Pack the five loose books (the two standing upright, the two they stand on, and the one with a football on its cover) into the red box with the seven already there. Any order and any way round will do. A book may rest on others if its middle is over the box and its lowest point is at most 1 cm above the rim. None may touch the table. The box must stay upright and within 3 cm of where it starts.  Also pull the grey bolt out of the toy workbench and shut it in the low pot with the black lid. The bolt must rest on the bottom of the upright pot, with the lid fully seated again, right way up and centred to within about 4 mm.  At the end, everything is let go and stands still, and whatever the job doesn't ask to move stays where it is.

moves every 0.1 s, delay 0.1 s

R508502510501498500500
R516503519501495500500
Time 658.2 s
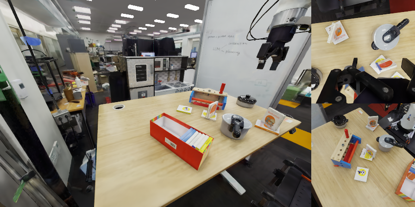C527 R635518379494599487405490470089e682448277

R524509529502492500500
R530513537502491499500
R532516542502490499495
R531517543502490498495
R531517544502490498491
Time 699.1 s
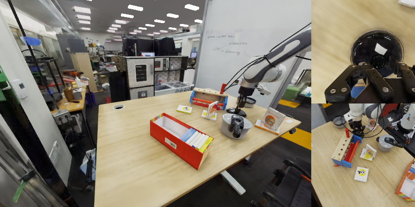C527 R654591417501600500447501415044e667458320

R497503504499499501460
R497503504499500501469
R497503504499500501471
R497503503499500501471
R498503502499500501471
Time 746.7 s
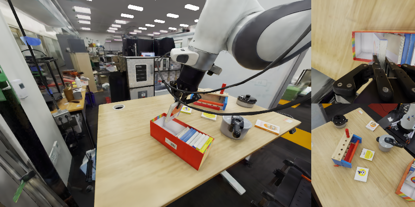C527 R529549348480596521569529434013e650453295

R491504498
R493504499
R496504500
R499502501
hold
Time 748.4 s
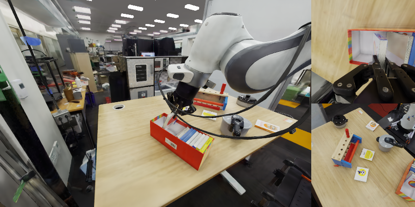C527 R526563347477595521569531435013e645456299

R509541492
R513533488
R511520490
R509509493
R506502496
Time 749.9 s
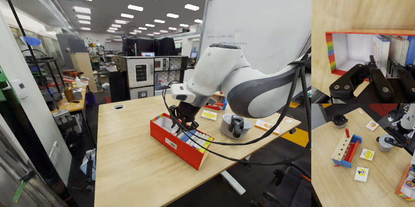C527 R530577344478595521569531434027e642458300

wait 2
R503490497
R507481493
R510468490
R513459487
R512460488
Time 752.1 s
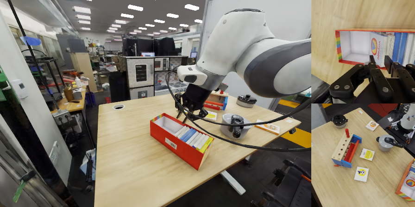C527 R534561341478595521569531434027e651453294

hold
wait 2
R510498504499504500500
R521494509498508500500
R534492514498512500500
R544490516498514501500
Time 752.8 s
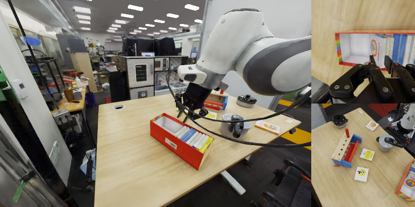C527 R535561343479596520567529431027e652452293

R551492515498516501500
R555494513498517501500
R556495511498517500500
R556496511498517500500
R556497511498517501505
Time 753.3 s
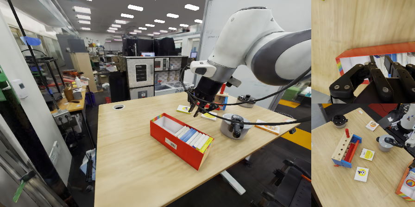C527 R551559351483597520552525419027e660450290

R555498511498518501505
R555499511498518501505
R554500511498518501500
R554500511498518501500
R554500511498518501500
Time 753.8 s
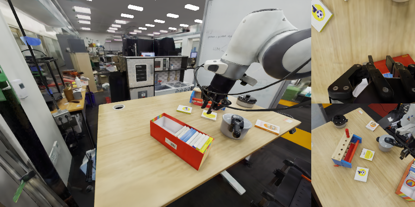C527 R567559357487597519537522410033e667448286

R553501511498518501500
R553501511498518501500
R552502510498518501506
R552502510497517501505
R551503510497517501505
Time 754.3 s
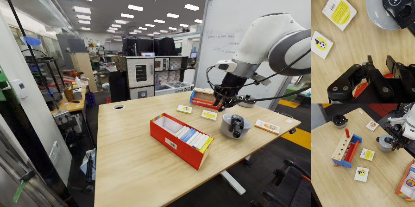C527 R584559365491598517519519404037e673448283

R551503510498518501500
R550504510498518501500
R550505509498518501500
R550506509498518501500
R549506509497518501500
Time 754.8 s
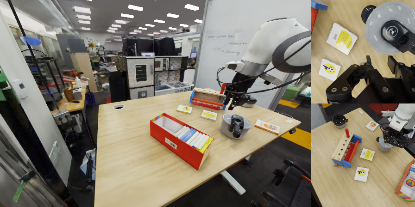C527 R603561372495599515498515401041e677447281

R548507509497518501506
R548507509498518501506
R547508509498518501506
R547509509498517501500
R546510509497517501500
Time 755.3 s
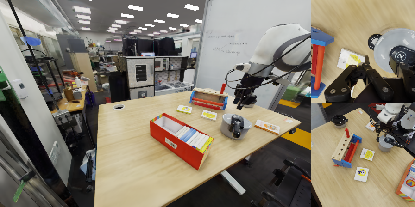C527 R618563378497599512480511403048e679448280

R546511509497518501500
R545512509497518501500
R544514510497518501500
R543517510497518500500
R542520511497518500500
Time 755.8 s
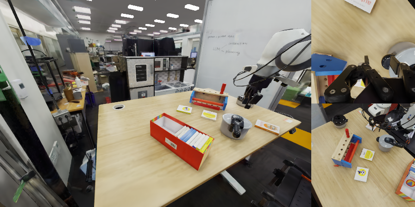C527 R636566385498600508460507409048e680448282

R541522511497518500500
R540524513497517500500
R538526515498518500500
R535527518498517500500
R524521516499513500500
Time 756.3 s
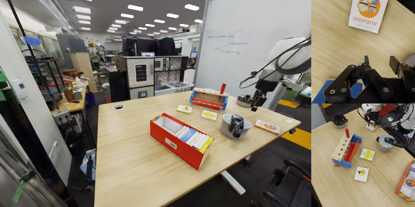C527 R651573388500600503445502417048e679448286

R518522515500512500500
R514522513500511500500
R513522512501511500500
R513520511501510499500
R510519509501509499500
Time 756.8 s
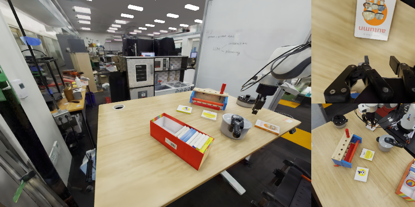C527 R657580391500600500435500424048e677448293

R507516508501508499500
R504515507501507500500
R504514507501507500500
R504513507501507500500
R505513507502507499500
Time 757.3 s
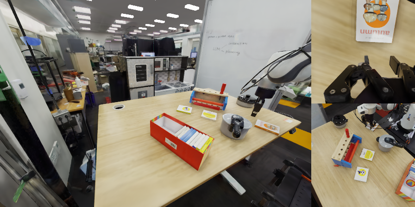C527 R659585392500600498430498428048e675449298

R505511506502506499500
R504509506502505499500
R503506505502504500500
R503504505502503500500
R503503505502503500500
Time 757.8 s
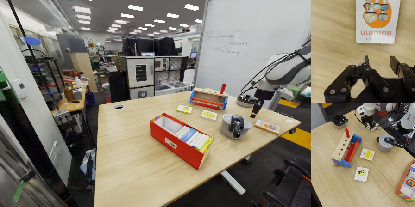C527 R659587392500600498429498430048e674450300

R503503505502503499500
R502503504502502499500
R501502502
hold
hold
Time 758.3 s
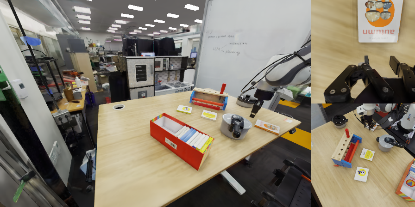C527 R660588393500600500427500432048e674450301

hold
hold
hold
hold
hold
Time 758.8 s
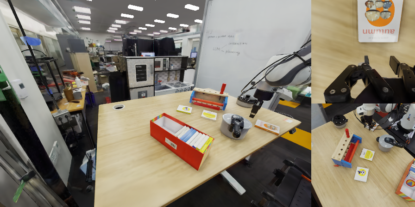C527 R660588394500600500427500432048e674450301

hold
hold
R499506500
R497513502
R497520502
R497525501
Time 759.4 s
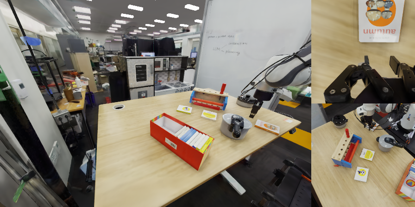C527 R660589394501600501427501431048e673450302

R498527500
R498526499
R497518498
R497511497
R497505498
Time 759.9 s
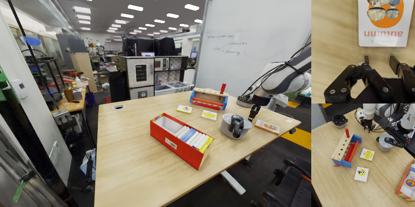C527 R661597394503600500427502431048e671452308

R496502498
R500501494500500503500
R503501490500500503500
R507500486499499503500
R509498483500497503500
R511498478499490503500
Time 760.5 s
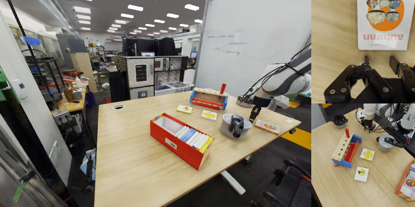C527 R662598392502600500427502431048e671452308

R511497473499485503500
R513497471499480502500
R514497469500478502500
R517497470500476502500
R519497470500475502500
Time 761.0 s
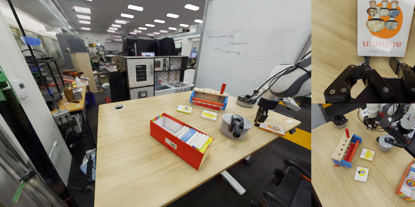C527 R665598385501600500442500419048e674451303

R524497473500482501500
R527497476501488501500
R521497483501493501500
R514497488501496501500
R503486495500498502500
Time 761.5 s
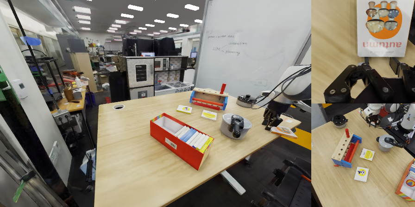C527 R673598378501600500457500410049e678449296

R496475500500500502500
R498473498498507506500
R502473495497514509500
R507477493495520512505
R510481491495523514505
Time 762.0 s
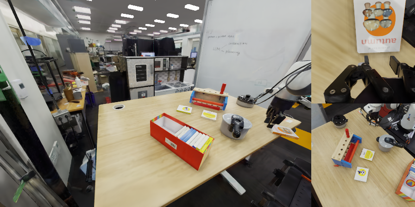C527 R673592377497600500450498413049e680448291

R511484491494524515507
R511486491494524515500
R510487491495524515505
R509487491495524515500
R508487491495525516505
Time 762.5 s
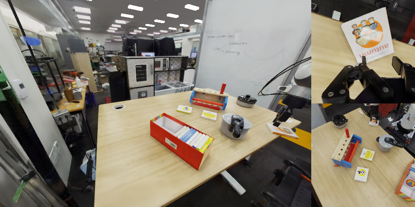C527 R678589374481598497428484433059e684448287

R508487491495525516500
R508488491495525516505
R508488491496524516500
R507489491496524517505
R507489491496525517500
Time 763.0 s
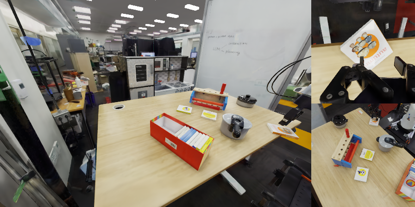C527 R684587371464593500414467462066e688448283

R507489491496525517505
R506490491497525516500
R506490491497525516500
R505490491497525517500
R505490492498525517500
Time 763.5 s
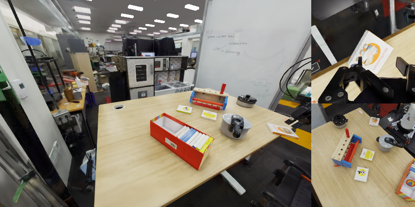C527 R689587367452587508412453490071e690448281

R505490493498524516500
R502490496499517513500
R500491497500515512500
R500492499500514511500
R500493498500515511500
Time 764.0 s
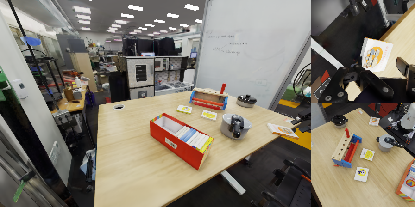C527 R694587364444581518420441514071e691449279

R500493499500513510500
R499495500500514511500
R497498501500515511500
R496498502500512509500
R496498502500508507500
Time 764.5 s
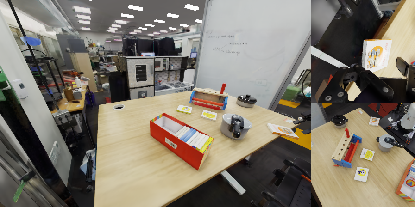C527 R695587363440576525429435527071e692449278

R497497503501504505500
R498496504501503504500
R498496503501502503500
R498496503502502503500
R499496503501501503500
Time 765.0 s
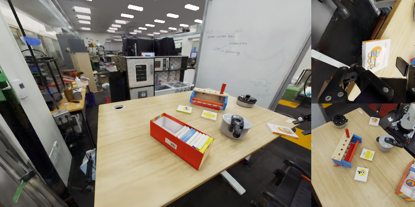C527 R694587363439574527432433531071e692449278

R499497502
R500498502
R501499502
R502500502
R502500502
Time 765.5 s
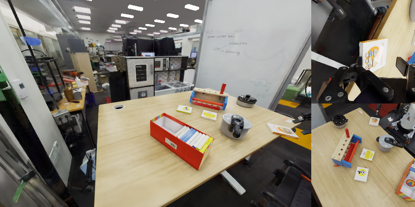C527 R693586364438573528434432531071e692449278

hold
hold
hold
hold
hold
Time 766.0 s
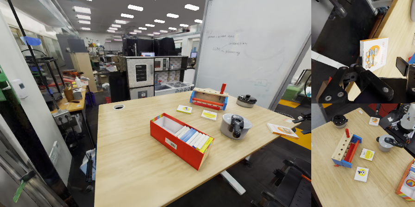C527 R694586364438573528433432530071e692449280

hold
R497508500501501500500
R495517500501502500500
R491525500
R487532499
R484533500497500498500
R483532501497500498500
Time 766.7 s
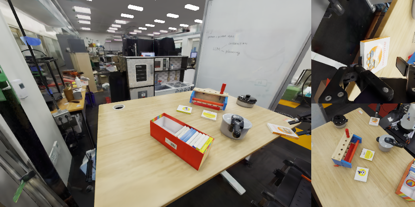C527 R691591366437571531436430530071e691449287

R483526503497500497500
R484521506498499497500
R490514505498499497500
R496510503499499497500
R500506501499500497500
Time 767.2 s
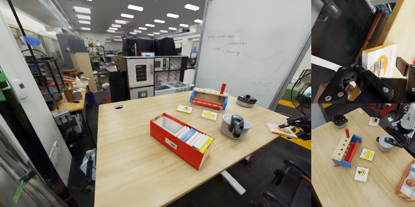C527 R684598367437572530435430531071e687450298

R502504499
R500495499
R499487500
R498479500499500498494
R495472500499500499494
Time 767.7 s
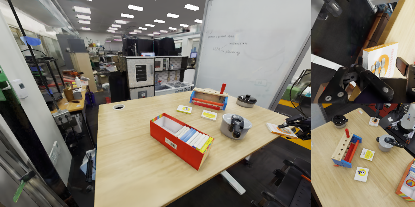C527 R684598368438572530435431531070e687450298

R493469500499501499486
R491470499500502499490
R492478496500502499460
R494484495501502500460
R496491493500501500460
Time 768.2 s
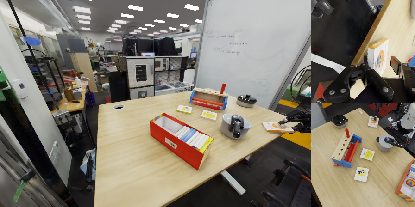C527 R683589370438572530434431531041e690449286

R498496491499501499460
R499499491498501499470
R499499492498501499480
R500501491498500498480
R500503492499500498481
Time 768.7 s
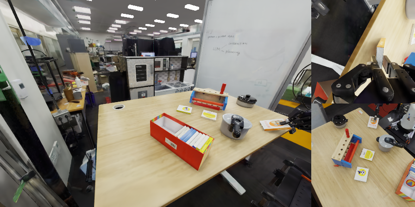C527 R682587370437572530435430531019e691449282

R500504493
R500505495
R500505496
R500506497
R500495497
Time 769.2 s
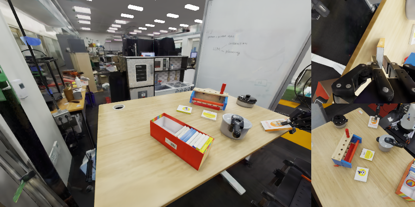C527 R682587369438572531435431531018e692449278

R499485497
R499472498
R499461500
R498457503502502502490
R497457505503502503485
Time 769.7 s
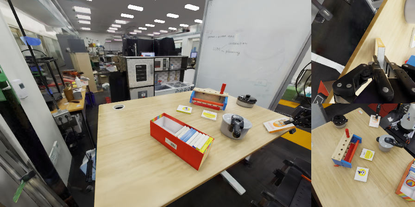C527 R683582367440576527431435532014e691449272

R496465505503502504487
R494472506503502505487
R494478506503501506487
R494482506502501506490
R495483506502500505490
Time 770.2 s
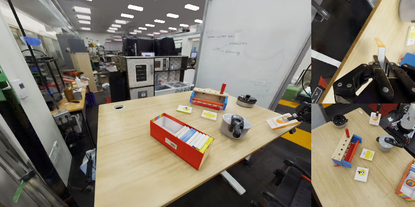C527 R683577367442576528431435533013e690451262

R496483507502500505490
R497484507502501505490
R499487507502501503490
R500492506
R501496504
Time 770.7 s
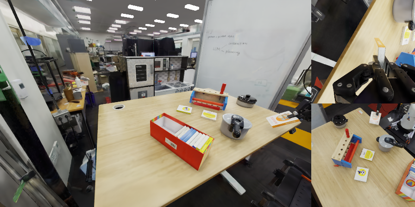C527 R682573368439574530433432532013e690451260

R500500502
R500501501
R500502501
R500502501e498498507
R500502501
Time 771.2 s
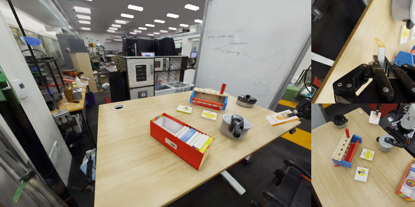C527 R682572368439573530434432532013e690451260

R501503500
R501503500
R501502500
hold
hold
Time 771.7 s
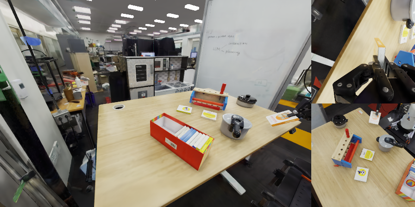C527 R682572368439573530434432532013e690451260

hold
hold
hold
hold
R497486500503494498490
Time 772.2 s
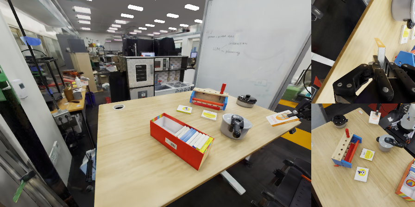C527 R682573368439573530434432532013e689451260

R494472499506488496490
R487462498508484494490
R481456496510481492490
R473458494511481492490
R468462492511481492490
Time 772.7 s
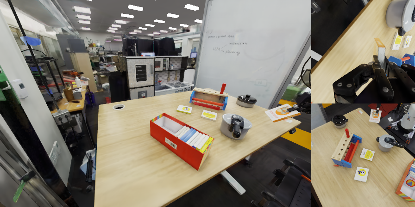C527 R676561369437574524426434512013e688453254

R464468491511481491490
R461473491511480491490
R458478491511480491490
R456482490511480491490
R455486489511480491490
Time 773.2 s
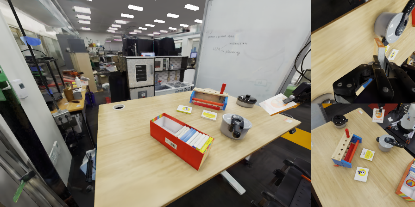C527 R664551368438576520421440487013e688457245

R455488489512480491490
R456490489512480491490
R456492491512480491490e512509488
R457494493513481491490e512506493
R457494496513481491490
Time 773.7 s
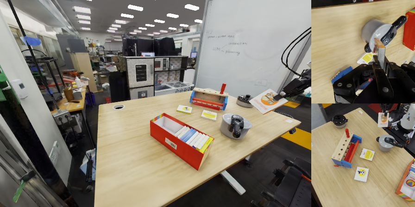C527 R644546364442580512424451457013e691459242

R456493498514482492490
R455492499514482493490
R454491501514482493490
R453491502514482494490
R453492503513482494490
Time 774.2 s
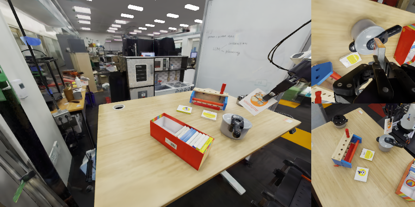C527 R627544361447585509434466432013e694458244

R452494504513482494490
R452495505512481494490
R451496506512481494490
R451496507512481493490
R451496508513482493490
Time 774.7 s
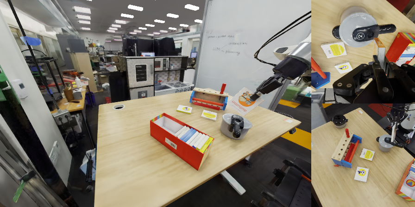C527 R612543358452587507450479416013e694456250

R451497508513481493490
R452497508514481493490
R453497508514481493490
R452497509514481492490
R452497509514481492490
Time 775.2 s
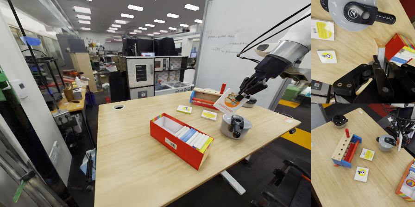C527 R592543356458590507474495403013e688451260

R451497509514481493490
R450497509514481494490
R449497509514480494490
R449497509514480494490
R448497509514480494490
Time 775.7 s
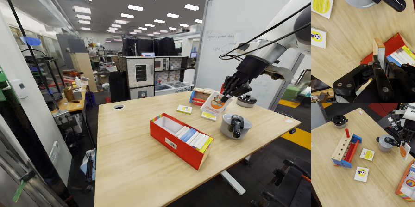C527 R577544355464593508497508400013e680449269

R447497509514480494490
R446497509514480494490
R445497508514480495490
R445497508514480495490
R444497507514480496490
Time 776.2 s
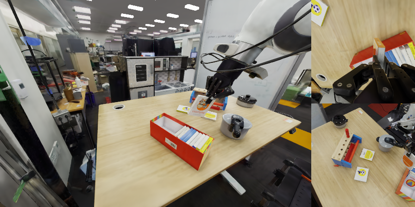C527 R558546353471595512527520406013e669448280

R444497507514480496490
R443498507514480496490
R444498506513480496490
R455497506510486498490
R460497506509487499490
